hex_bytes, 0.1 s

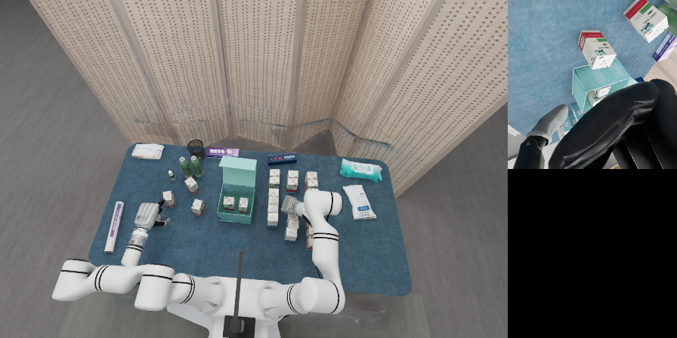R 218 1244 473, 50 81 -32, -63 59 50, 55, tips -23 90 129, -32 141 135, -30 88 80, -45 93 66, -61 88 57. L -367 1104 428, 61 70 36, -4 -42 91, 53, tips -4 84 134, 11 133 144, 18 90 83, 33 90 74, 51 91 69. Camera 1317, 0 86 51, 100 0 0

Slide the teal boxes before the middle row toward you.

8817BA82880080080061C80080080080080080080080080080080080080080080080080080080080080075D800800800800800800800800800800800800800800800
